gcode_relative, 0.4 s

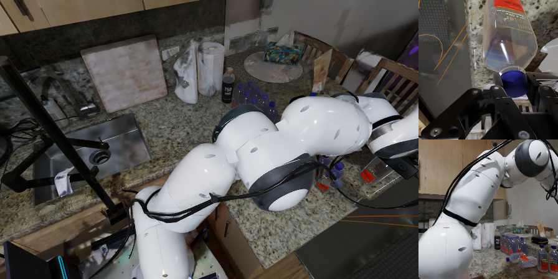R 783 -236 287, 49 -4 -87, 13 99 2, 31. Camera 0 -207 897, 38 52 -76, 80 -60 0

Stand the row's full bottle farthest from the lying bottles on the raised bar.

G91 G1 X-1.1 Y0.0 Z-13.7 A-0.2 B0.2 C0.0 S0.0
